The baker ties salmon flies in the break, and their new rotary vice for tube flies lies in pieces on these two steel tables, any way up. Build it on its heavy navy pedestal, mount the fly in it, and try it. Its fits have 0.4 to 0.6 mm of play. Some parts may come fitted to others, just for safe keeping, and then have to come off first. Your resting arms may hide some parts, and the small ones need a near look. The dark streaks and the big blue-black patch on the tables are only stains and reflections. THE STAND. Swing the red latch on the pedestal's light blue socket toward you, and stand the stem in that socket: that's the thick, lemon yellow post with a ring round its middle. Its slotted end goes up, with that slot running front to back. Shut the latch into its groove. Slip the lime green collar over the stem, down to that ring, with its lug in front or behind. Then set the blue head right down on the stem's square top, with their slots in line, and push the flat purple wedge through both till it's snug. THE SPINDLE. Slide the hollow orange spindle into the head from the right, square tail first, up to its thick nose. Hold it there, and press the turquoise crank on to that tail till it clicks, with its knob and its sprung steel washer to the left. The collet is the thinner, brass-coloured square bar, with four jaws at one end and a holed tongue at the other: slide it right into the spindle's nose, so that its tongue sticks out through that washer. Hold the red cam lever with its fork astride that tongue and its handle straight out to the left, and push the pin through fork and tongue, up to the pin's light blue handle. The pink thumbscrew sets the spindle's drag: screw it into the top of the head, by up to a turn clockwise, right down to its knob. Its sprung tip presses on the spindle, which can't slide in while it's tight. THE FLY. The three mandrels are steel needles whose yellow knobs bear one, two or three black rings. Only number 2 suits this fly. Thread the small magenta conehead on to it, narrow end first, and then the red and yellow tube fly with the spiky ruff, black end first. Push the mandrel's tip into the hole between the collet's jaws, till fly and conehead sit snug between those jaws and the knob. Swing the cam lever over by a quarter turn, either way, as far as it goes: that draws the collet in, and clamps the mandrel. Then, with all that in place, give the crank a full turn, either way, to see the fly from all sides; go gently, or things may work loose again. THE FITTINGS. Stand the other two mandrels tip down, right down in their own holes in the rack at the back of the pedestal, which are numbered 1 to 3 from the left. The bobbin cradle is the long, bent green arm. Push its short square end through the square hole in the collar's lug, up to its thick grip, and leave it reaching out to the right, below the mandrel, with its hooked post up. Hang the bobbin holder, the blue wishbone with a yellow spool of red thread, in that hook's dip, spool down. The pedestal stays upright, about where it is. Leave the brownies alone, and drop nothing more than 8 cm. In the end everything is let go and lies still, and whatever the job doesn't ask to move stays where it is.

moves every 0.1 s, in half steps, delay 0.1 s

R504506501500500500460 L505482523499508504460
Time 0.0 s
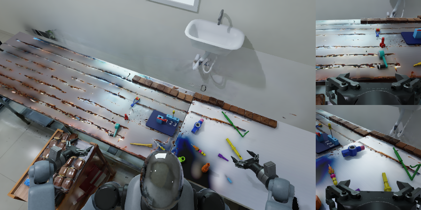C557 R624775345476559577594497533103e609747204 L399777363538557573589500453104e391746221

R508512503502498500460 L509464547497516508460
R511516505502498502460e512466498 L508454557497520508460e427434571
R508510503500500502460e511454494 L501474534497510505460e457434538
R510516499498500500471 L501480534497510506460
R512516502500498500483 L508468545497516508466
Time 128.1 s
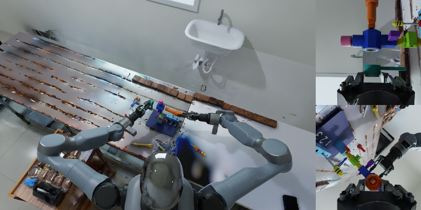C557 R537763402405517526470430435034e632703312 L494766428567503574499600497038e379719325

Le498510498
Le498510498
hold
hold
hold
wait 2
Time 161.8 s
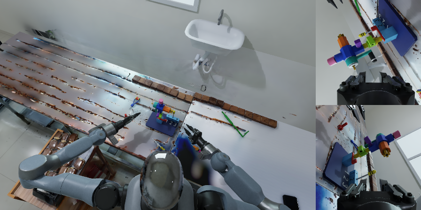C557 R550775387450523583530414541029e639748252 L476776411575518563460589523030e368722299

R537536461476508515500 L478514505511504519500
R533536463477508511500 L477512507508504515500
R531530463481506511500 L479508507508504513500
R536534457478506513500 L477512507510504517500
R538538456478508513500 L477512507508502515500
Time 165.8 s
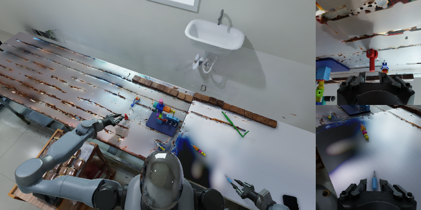C557 R618801310465569563585494553029e593724192 L445798420556551565425500566030e367722295

R509510491
R507508493
R507508493496500503500
R505508493
R505508493496500501500
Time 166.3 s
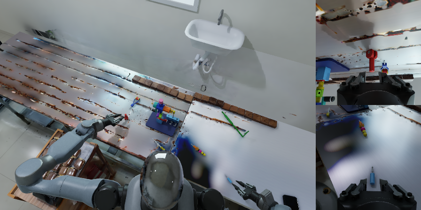C557 R620802309465571562585496553029e595724193 L444798420556551565425500566030e367722295

R503506494
R501504496
hold
hold
R497502496
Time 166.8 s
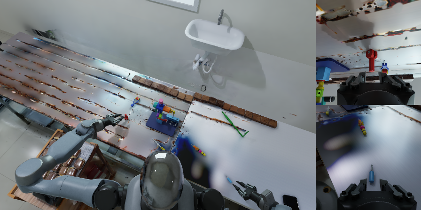C557 R621803308465571561585496553029e595723193 L444798420556551565425500566030e367722295

hold
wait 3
L507516509
L514530514
L514536512
L505522507500502500500
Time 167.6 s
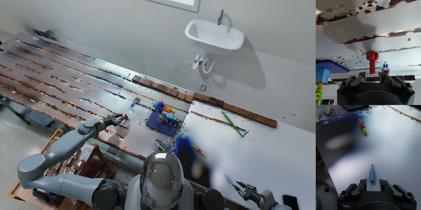C557 R621803308465572561585497553029e595723193 L447801422557551565425500566030e368721300

L505514509
L506510513
L510510513
L508508511
L505506507
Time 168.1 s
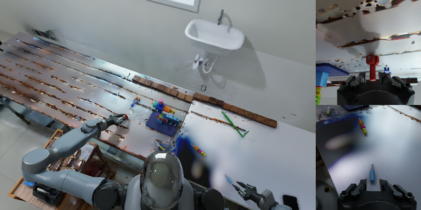C557 R621803308465572561585497553029e595723193 L449805424557551564426500567030e370719306

L505504507
L505504509
L505504509
L503502508
L501500504500498500475
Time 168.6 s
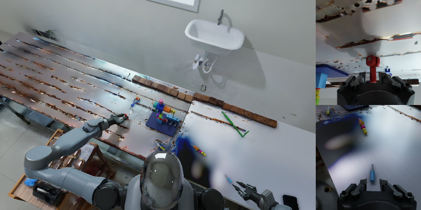C557 R621803308465572561585497553029e595723193 L450807426557551564426500567030e371719309

L500498502500498500475
L502498500500500500483
L502498500500500500492
L500498500500500500492
L500498500500500500492
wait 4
R495516509498500502500
R492528515
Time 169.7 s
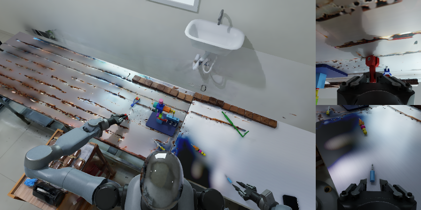C557 R620803308465572560585497553029e595723193 L450806426557551564425500566014e371719309

R493524519
R494518515
R494514515
R494512515
R496508515
